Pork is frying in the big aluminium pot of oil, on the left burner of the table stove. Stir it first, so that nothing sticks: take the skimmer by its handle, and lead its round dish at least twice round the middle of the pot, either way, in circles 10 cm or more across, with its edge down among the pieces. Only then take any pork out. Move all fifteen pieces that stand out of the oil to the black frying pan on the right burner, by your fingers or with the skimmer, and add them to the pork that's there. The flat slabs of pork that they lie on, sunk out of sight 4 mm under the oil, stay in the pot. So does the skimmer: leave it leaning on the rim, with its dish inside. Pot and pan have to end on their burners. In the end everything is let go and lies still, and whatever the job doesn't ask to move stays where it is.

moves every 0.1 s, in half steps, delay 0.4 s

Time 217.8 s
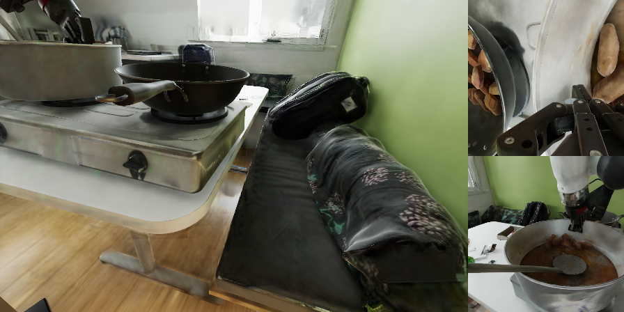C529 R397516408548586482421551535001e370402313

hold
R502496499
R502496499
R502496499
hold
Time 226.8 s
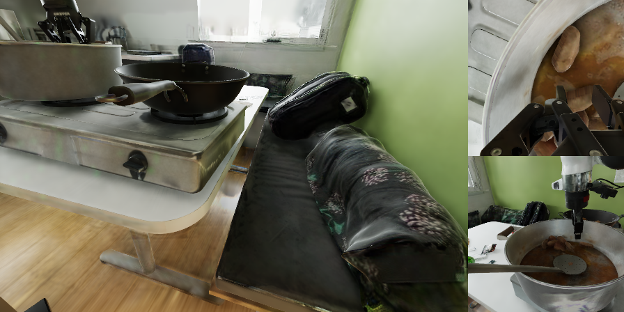C529 R384515411516598491403514480041e371399307

R516490485475448492513
R516494487475450492507
R517496490475450492513
R517496492475450494507
R517496492473450493513
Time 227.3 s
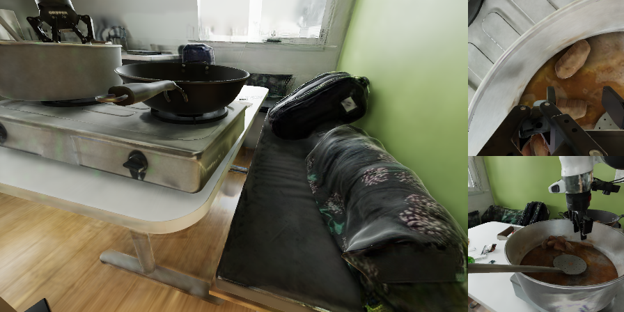C529 R384515408524596486417512445060e371400307

R516496494473450493507
R516500494479462493508
R516504494485476494500
R516506494489484493500
R517504492491490494500
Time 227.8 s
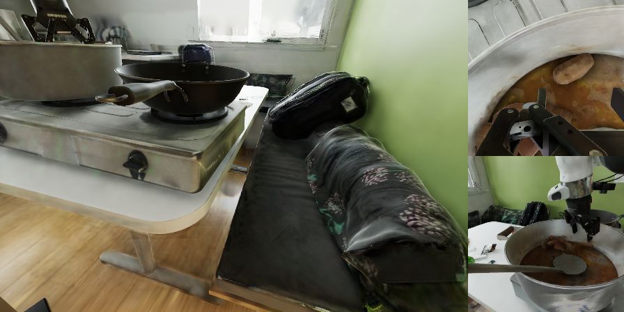C529 R384517406529594482437505423078e371401309

R517504490491490494500
R515506489493492494500
R517502490494494492500
R517498492496494493500
R517494492496496493500
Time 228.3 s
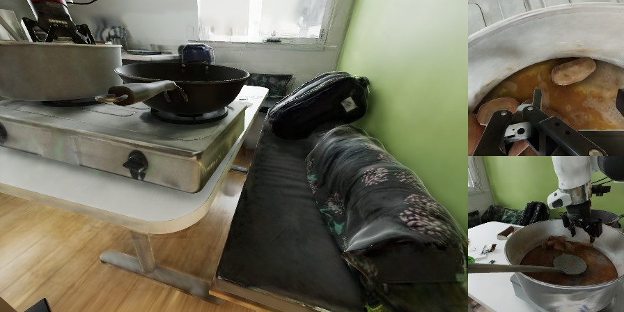C529 R384520406531593480446500416080e372402312

R517490492498496493500
R516490494498498493500
R516488494498498493500
R514490493498498493500
R512490493
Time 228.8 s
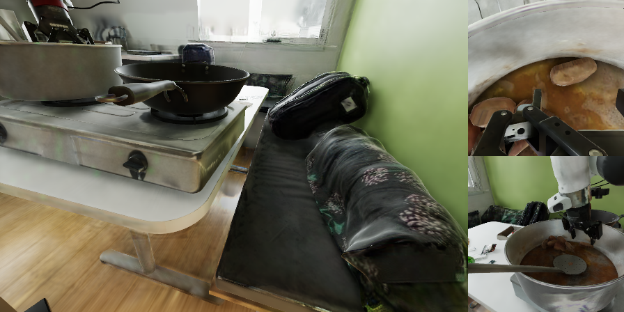C529 R384521405531593479448499415080e372402312

R507490496
R503492497
R502492499
R500496498
hold
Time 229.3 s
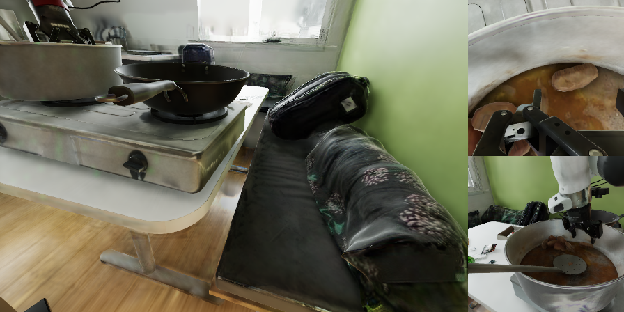C529 R385521405534592479449499414080e372402312

hold
hold
hold
R503512495
R506522491
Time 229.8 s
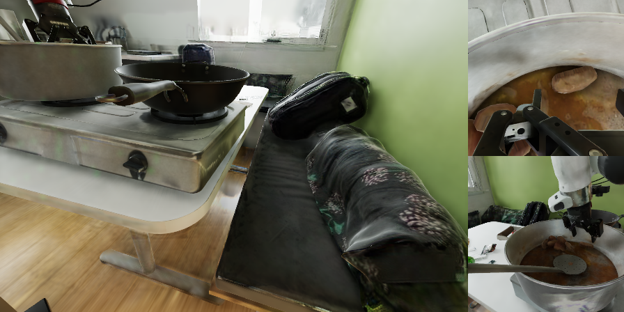C529 R386520404535591478449499414080e372402312

R514538487
R519548488
R516546496
R514548501
R511546507505502503500
R508544508505502503500
R508542510505502503500
R505534512505502503500
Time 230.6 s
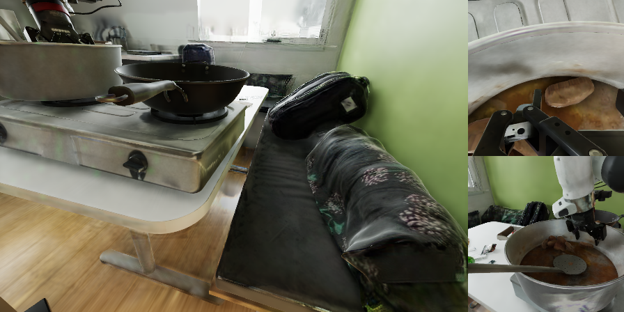C529 R388525400536590477449498414080e373402312

R505532512505502503500
R505530512508502502500
R505520512508502502460
R504510509506502501460
R504508509505504503460
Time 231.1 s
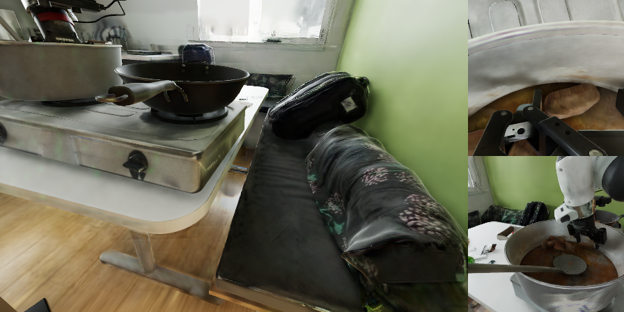C529 R390529399536590476450497414080e374403313

R504508507503504503460
R503512503503504503460
R502514500501504502460
R500514500501504502460
R500514500501504502460
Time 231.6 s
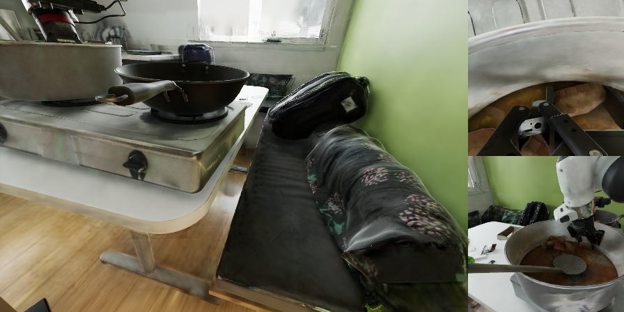C529 R390529401536591478450499414048e374403314

R500514500501502502460
R500514500
R500512500
R500512500
R500510500
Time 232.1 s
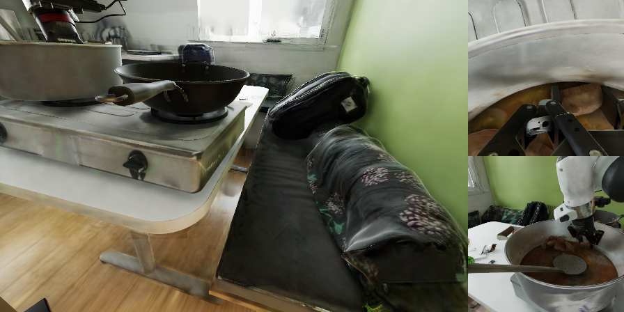C529 R390529401536591478449499414046e374403313

R500510500
R487478509
R475444516
R469396523501502504490
R464352530
R484322521501500504490
R491358510
R511360499500498506490
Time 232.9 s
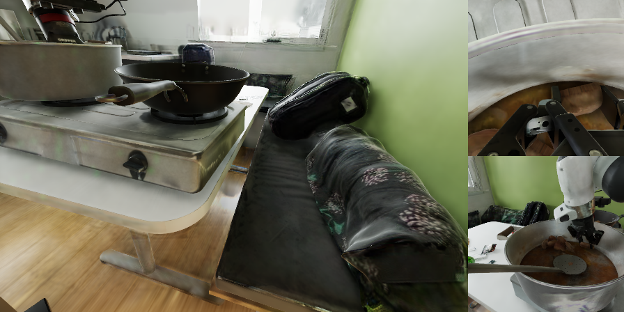C529 R389527402535591479448500415046e373402312

R534374486500500508490
R554374481500500508490
R569390480500500508490
R571406481500498508490
R545434485498498508490
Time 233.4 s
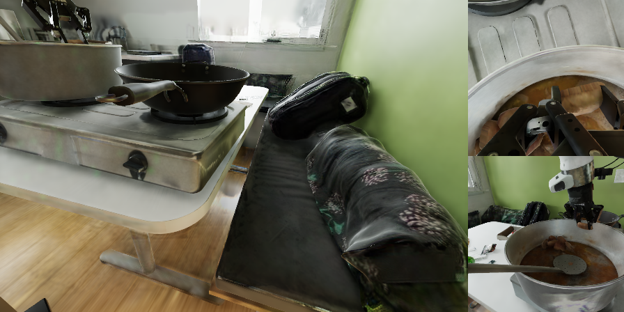C529 R391503405534592480446502416046e369398305

R544456488498496508490
R548468491498496508490
R559480494499498510490
R570488499500498508490
R573500506502498509490
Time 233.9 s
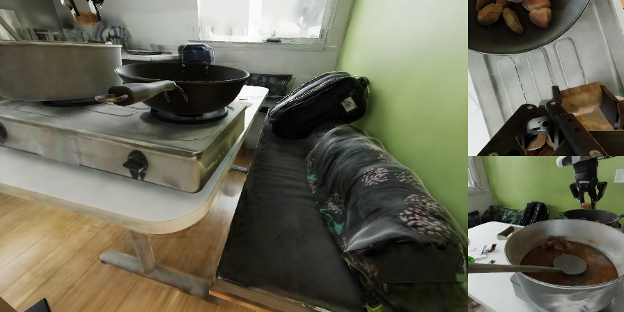C529 R406490402532593481445502417045e369396299

R572512516504496509490
R571520522504496509490
R572522524504496509490
R576522525504496507490
R578520526504494507490
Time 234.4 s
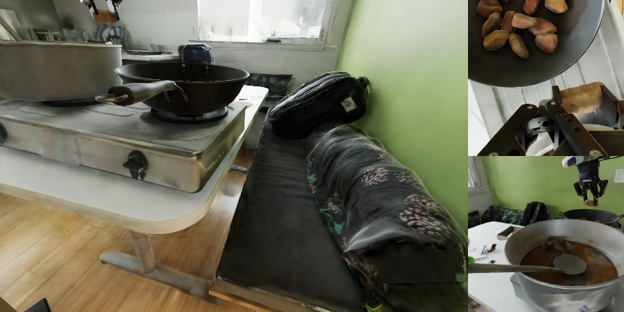C529 R421491398530593480443500418045e372397299

R580520524505494505490
R582518525505494505490
R584518525503494503490
R584518527503494503490
R586520528503494503490
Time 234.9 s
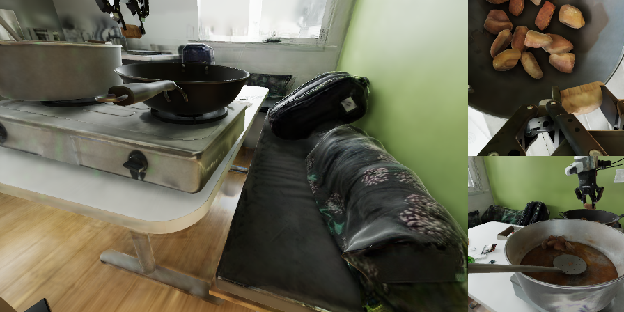C529 R436499398526595481442499419045e378399302

R586522528503494503490
R584528525503494503490
R582534525503496503490
R575544523503496503490
R569552521504494501490
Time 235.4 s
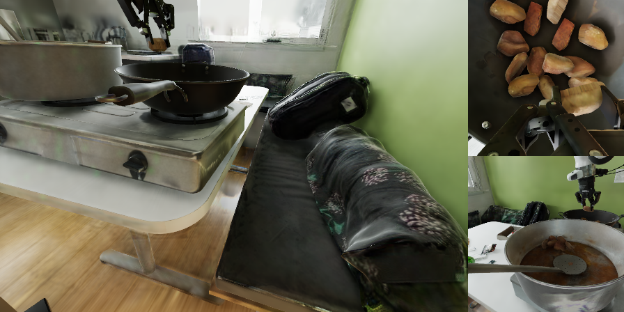C529 R453506398523596482441499419045e387403307

R557556520504494501490
R545552518502494500490
R534542519502494500490
R524520520502492500490
R517512521502492499490
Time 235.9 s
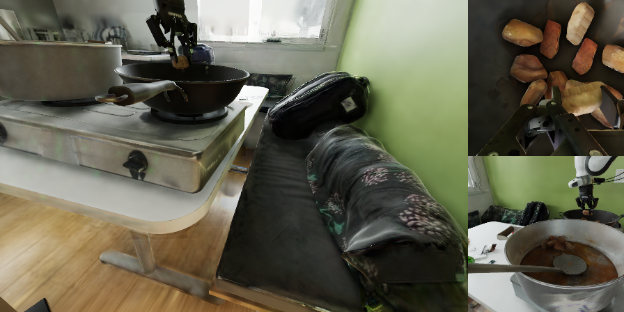C529 R465516397520596484440499420045e394408310

R515508520502492499490
R514508518500494498490
R515508516500494498490
R515508516501494496490
R515508516501494496490
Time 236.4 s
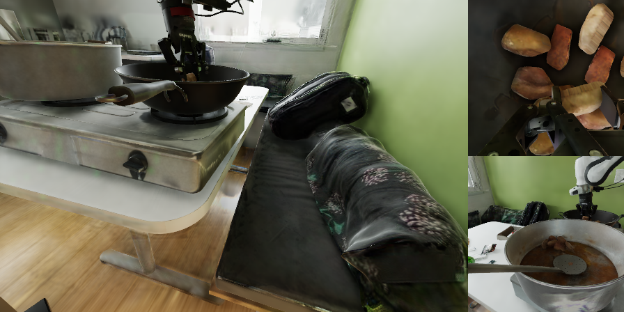C529 R468525397519597484440499420045e398411313

R513508516503494497490
R511506515503494497490
R509498515500494498518
R507492514500494498518
R507488514500494498518
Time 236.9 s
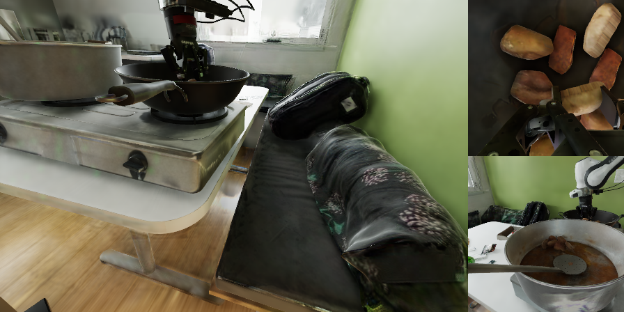C529 R469528396519597484440498420045e399412314

R506486516501494496511
R506486516501494496500
R505488514
R501490513
R500494508
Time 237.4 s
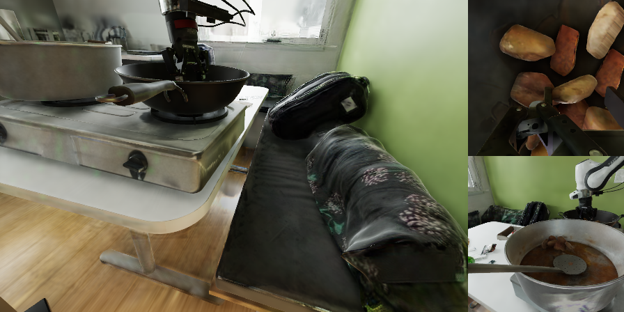C529 R470530396519597484440499420063e400413314

R499496504
hold
hold
hold
hold
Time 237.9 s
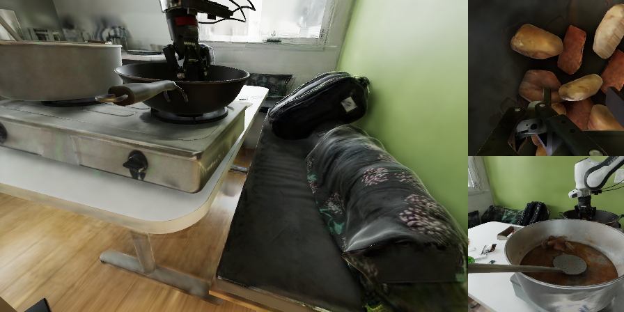C529 R470528398521597485442500418063e400413314

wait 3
R491464504
R481426510
R457394516504514501500
R434372518508526502500
R409380518512540503500
R395396517513548505500
R388424511513548505500
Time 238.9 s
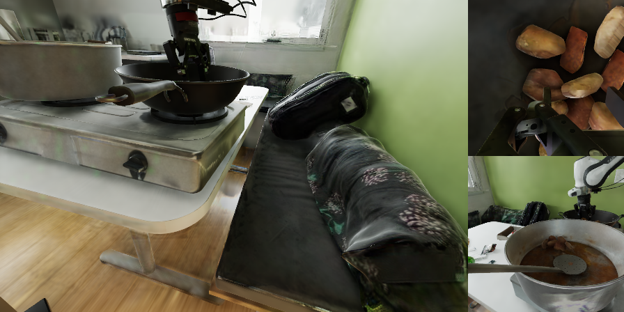C529 R470522400522596485442501418063e398411314

R389446507511548505500
R414472497507536506500
R415478495507536506500
R410476496509540506500
R425480494507532506500
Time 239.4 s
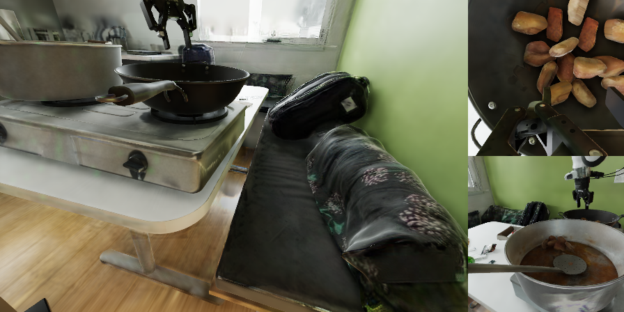C529 R456503406520597488425507435063e390406310

R415472493507534506500
R406468495509538506500
R421474493507532506500
R415472493507532504500
R409470494507538506500
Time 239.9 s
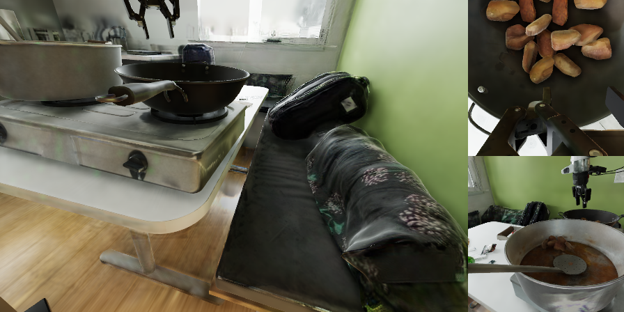C529 R444498408517598489414509450063e384403308

R424478491505532505500
R418474492505534505500
R411470494507538506500
R424478491505530505500
R416478491505532505500
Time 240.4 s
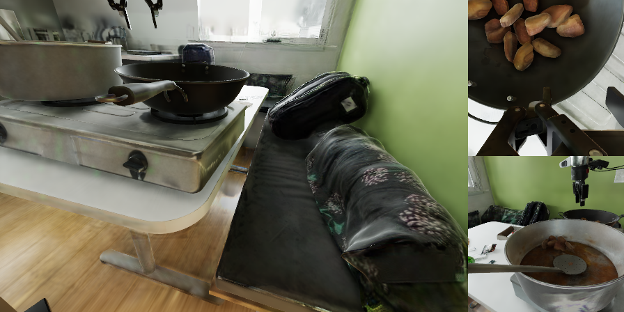C529 R432493410514599491406511468063e380400305

R409480494505536505500
R398488497506542508500
R391494497506544508500
R392510495506544508500
R396522496504544507500
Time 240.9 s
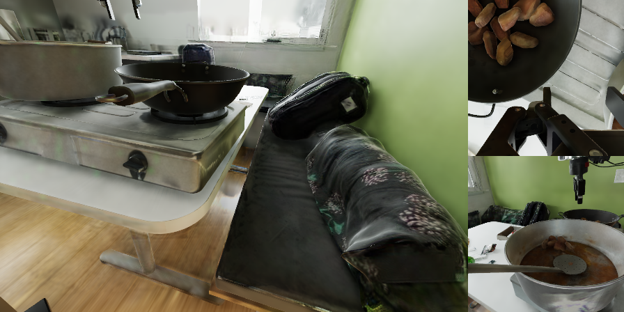C529 R420489412512599493402511485063e376399303

R402538498506544508500
R409548502507544506500
R417560504509544506500
R420566505509546506500
R422572505508546508500
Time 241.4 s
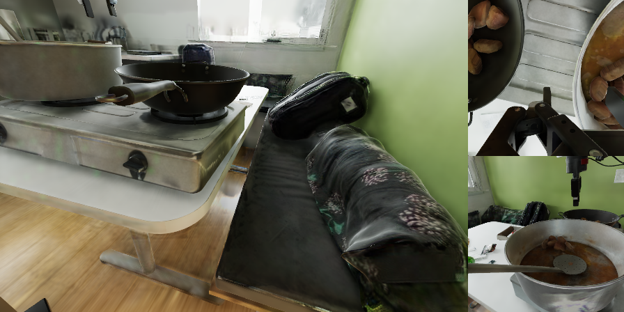C529 R402490414508599493401509510063e372398303

R426576506508546508500
R436578507508542508500
R448572503506538508500
R458564502506534508500
R471544501504524507500
